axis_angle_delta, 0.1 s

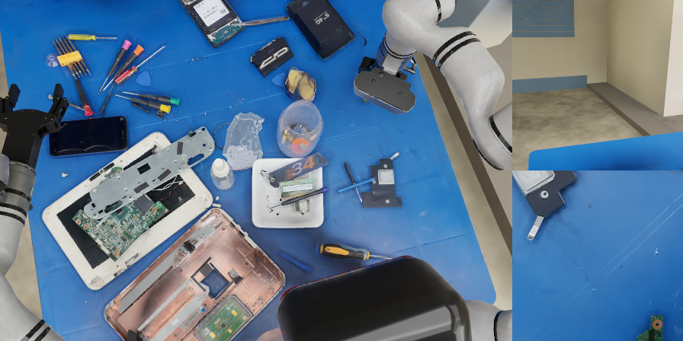R 449 -269 17, 7 -6 -100, 68 73 0, 42. L 513 317 204, 92 -28 -27, -28 -96 1, 64. Camera 129 70 959, 22 -6 -97, -28 -96 0

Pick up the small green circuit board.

right position: 0.1 0.1 -0.3; rotation: -0.14 -0.52 0.84 0.4; gripper: 4.2
